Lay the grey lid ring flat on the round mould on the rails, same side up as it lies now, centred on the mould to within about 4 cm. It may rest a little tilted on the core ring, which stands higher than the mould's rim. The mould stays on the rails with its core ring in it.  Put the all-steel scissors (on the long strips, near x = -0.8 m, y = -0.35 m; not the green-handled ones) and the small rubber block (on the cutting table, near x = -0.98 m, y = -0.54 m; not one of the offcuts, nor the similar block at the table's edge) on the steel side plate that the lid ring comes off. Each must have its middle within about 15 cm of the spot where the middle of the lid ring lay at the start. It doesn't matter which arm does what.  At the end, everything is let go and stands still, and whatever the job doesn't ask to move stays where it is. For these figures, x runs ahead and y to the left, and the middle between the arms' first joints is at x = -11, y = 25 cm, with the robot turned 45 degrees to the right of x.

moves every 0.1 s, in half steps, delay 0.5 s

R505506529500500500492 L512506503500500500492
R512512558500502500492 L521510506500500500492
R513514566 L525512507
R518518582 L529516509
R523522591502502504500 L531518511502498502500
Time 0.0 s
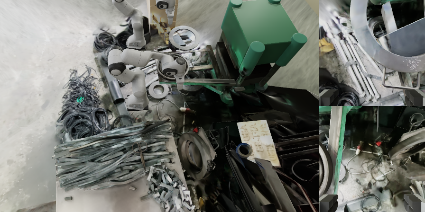C563 R546868496501600500508500400079e430783487 L531871686498600499506500400078e418783679

R526524599 L533520513
R522522579 L527516513
R524524581502504504500 L529516513
R525524585504506504500 L531516515
R526524597504506504500 L533518515
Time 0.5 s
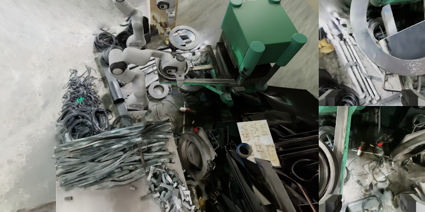C563 R547869504502600500508499400069e432782487 L533872686499600499506500400069e421782679

R522522581 L527516515
R522524583 L526518517
R523524587 L528518517504498502500
R524526599 L532518517
R520522582 L526516517
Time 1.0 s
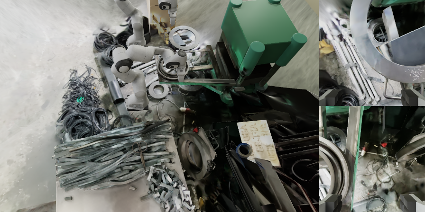C563 R550872518501600500507500400069e440780489 L537874687498600499506500400069e426780679

R521524585504504504500 L528516517
R523526589504506504500 L530518517
R524526599504506504500 L532518517
R520524582502504504500 L526516517
R521526585502504504500 L526518517504498502500
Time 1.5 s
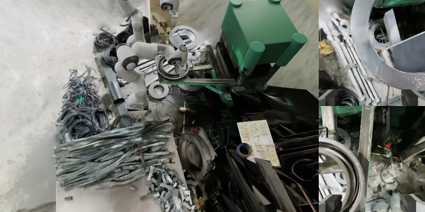C563 R553875533501600500507500400069e449778491 L541876688498600500507500400069e432778680

R523526589 L528518517
R526528599 L532520517
R522526581 L527518515
R524528583500502504500 L528518517
R525528585 L530518517506498503500
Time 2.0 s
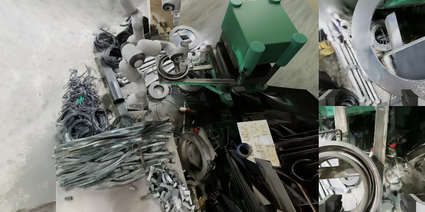C563 R555877547500600501506501400069e459777495 L545878689498600500507500400069e438777680

R526528595500504502500 L532520517506498501500
R522526579 L526518517
R522528583 L527518515
R525528587500504502500 L529518515
R526528599 L533518515
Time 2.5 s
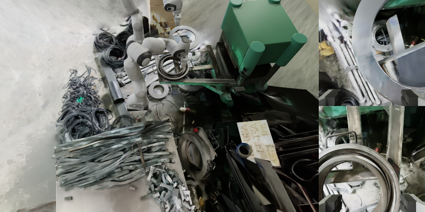C563 R558880561499600502505502400069e469777499 L549880690497600500507500400069e443777681

R522526583 L527518515504496502500
R523528585 L529518515504496502500
R525530587500502504500 L530520517504496502500
R526530597 L532520517
R520526580 L527518515
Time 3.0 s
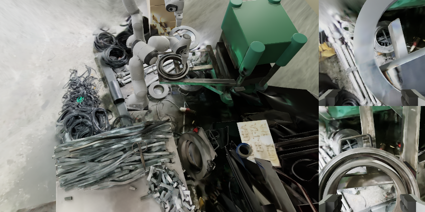C563 R561882574498600502503503400069e480779503 L553882691497600501507501400069e448776681

R520528582500504504500 L529520515
R521528587498504504500 L531520515504496500500
R524528595498504504500 L532520517506496501500
R518524578 L527518515506496501500
R520526580498504504500 L529520515
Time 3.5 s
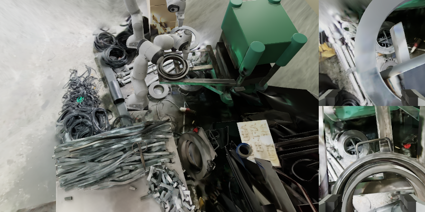C563 R564885589498600504503504400069e491784508 L557884693497600501508502400069e454776682

R524528581496504504500 L529520515
R524526583496504504500 L529520515
R522526577 L527518515
R521526567 L525518515
R520524556 L525516515
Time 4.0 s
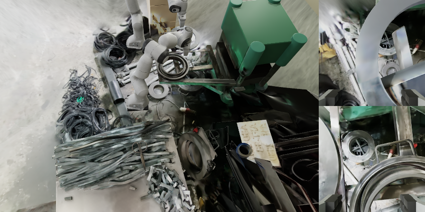C563 R567888603497600505502505400069e500790515 L561886694496600502509503400069e459777682

R519522546 L523516514
R516518540 L521514514
R513516533 L517514512
R511514529 L515512512
R511514525 L515512512
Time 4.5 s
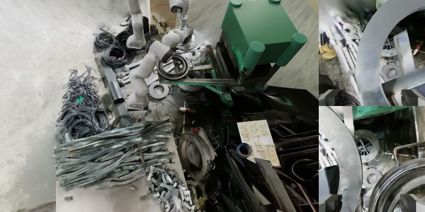C563 R569891616496600506501506400069e506797521 L564888695496600503509503400069e463777683

R509514525 L515512512504498500500
R510516523 L513512511
R508514519 L511512511
R507514513 L509510511
R505512509 L509510511
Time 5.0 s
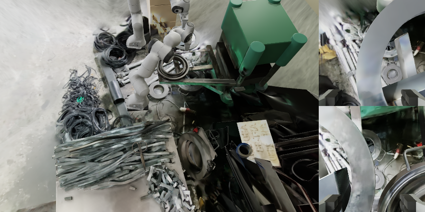C563 R571892622496600506501506400069e509801525 L566889695496600503509503400069e466778683

R506510505 L507508509
R504510504 L504506504
R504510504
R501510506
R502506504
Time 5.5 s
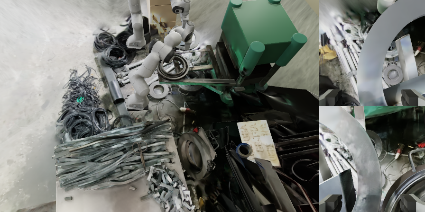C563 R571893624495600506501506400069e510803527 L568889696496600503509504401069e467778683

R502504502
hold
hold
hold
hold
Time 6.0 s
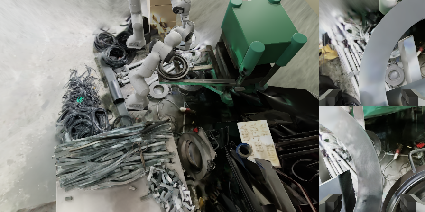C563 R572894625496600504500504400069e511804528 L568891697496600504510505401069e469779683

hold
R496514500 L498514500
R494530499 L498528500
R492546501502500500493 L498544502500500500493
R494556501502500500493 L494558501500500502493
R494556503 L492558503
R496550502502500498505 L492554503
R496534502 L494538503
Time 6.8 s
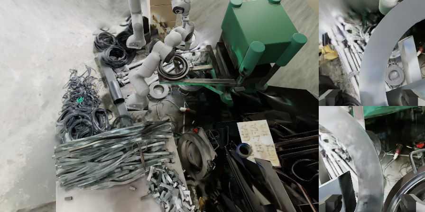C563 R572894625496600503500503400069e511805529 L569891697496600504510505401069e469779684

R498518500504502496496 L494524503500498500496
R498508500 L494512503
R498502500504500496494 L494506503500500500494
R496502498 L494506503
R496504498 L494506503500500500495
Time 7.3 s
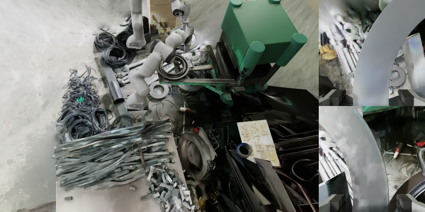C563 R571903625494600502500502400061e513808530 L569899697495600504510505401061e474780684

R496504496 L494506503
R497502494500500498495 L494504501
R497498494500500500495 L496504502
R498494496
R498494496
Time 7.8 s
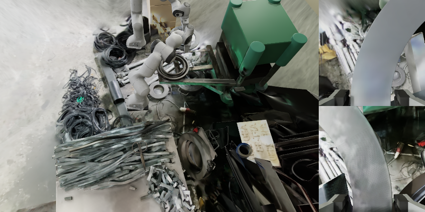C563 R571904626495600503500503400054e513809531 L569900697495600504510505401052e475781684

R498496496500500500496 L498500500500500500495
R498496498 L498500500500500500495
R498498498500500500494 L498500502500500500492
R498498496500500500505 L498500504500500500494
R498498496500500500490 L498500504500500500492
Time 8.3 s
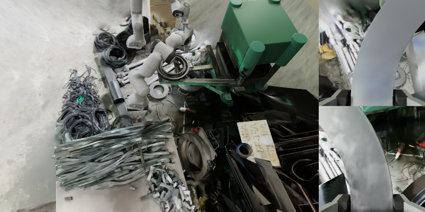C563 R571905626496600504500504400046e513809531 L568901697495600504511505401048e475781684

R498500498 L498500504500500500492
R498494498 L498496504
R498490498 L498492504
R498486498 L498488504
R498482498 L498482504
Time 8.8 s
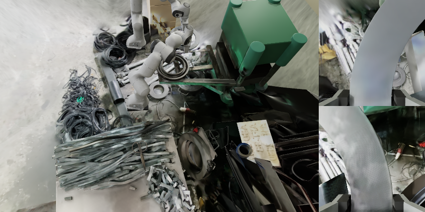C563 R571905626496600504500504400045e513808531 L568901697495600504510505401046e475781684

R498476498 L498476504
R498470498 L498470504
R498464498 L498464504
R498458498 L498458504
R498458498 L498458504
R498458498 L498458504
R498458498 L498458504
R498458498 L498458504
R500458498 L500458504
R504460496 L504460504
R508464497 L508464503
R512470497 L510470503
R510476497 L510476503
R510484497 L510484503
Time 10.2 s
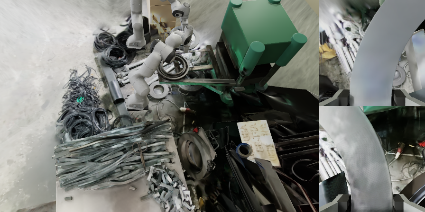C563 R570905626495600504500504400045e513808530 L567901697494600504510505401046e475780684

R508492497 L508492503
R508496497 L508496503
R508496497 L508498503
R508496497 L508498503
R508496497 L508498503
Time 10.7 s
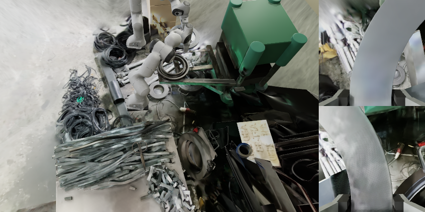C563 R570901626496600504500504400045e511806530 L567897697495600504510505401045e472779684

R508496497 L508498503
R508496497 L508498503
R508496497 L508498503
R508496497 L508498503
R508496497 L508498503
R508496497 L508498503
R501490474 L500492480
R491484451 L490486457
R481480426 L481482432
R475478407 L471480413
R473480409500500498490 L467480414
R469484406 L463486412498498496490
R465488406501500494490 L459490411
R468494416 L462494422
R469496412501498494490 L462496418
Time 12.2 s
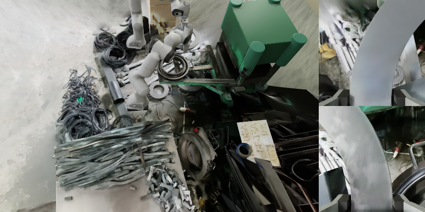C563 R568899621495600503499503400045e509802527 L566896692495600504510505401045e470779683

R469498410501498494490 L462498416499498494490
R474498417501498494490 L466498420499498494490
R473496413501500494490 L466498418499498494490
R473496409501500494490 L465498414499498492490
R476496417503498494490 L468496420499498492490
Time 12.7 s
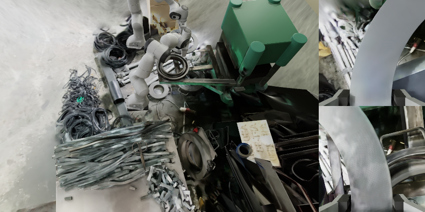C563 R562897605494600502499502400045e502792518 L560894676495600503509504401045e464778680

R475496413501498492490 L466496418499498492490
R475494411501498492490 L466496416499498492490
R478494417501498492490 L470496423499498492490
R477494415501498492490 L466496418499496492490
R477492411501498492490 L466496416499496494490
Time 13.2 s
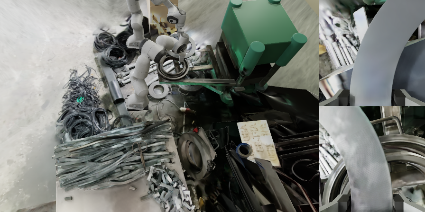C563 R556897589495600501499501400045e493785511 L554895661495600503509503400045e461777677

R478492417501498494490 L468496422499496494490
R479492413501498492490 L468496418499496494490
R479492411501498492490 L466498416497496492490
R482492418501496492490 L470498421497496492490
R483492414499496492490 L468500416497496494490
